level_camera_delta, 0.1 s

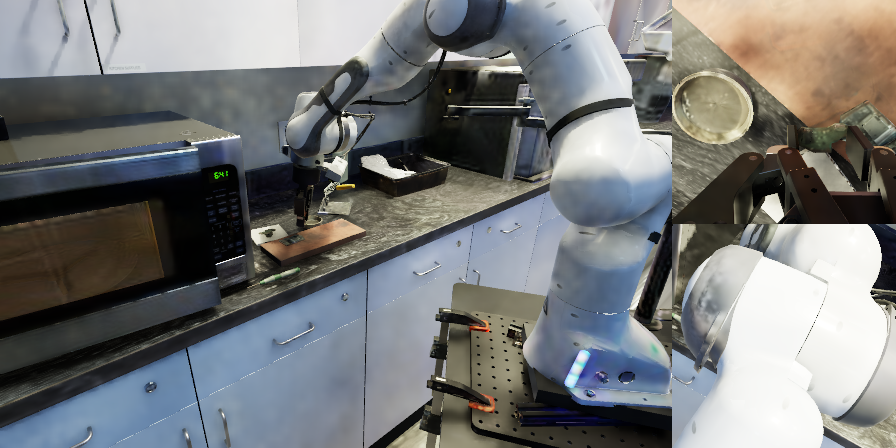R -100 437 1003, -12 99 1, -14 0 -99, 40. Camera 496, 0 41 91, 100 1 0

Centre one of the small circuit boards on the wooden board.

R544505476500508501460
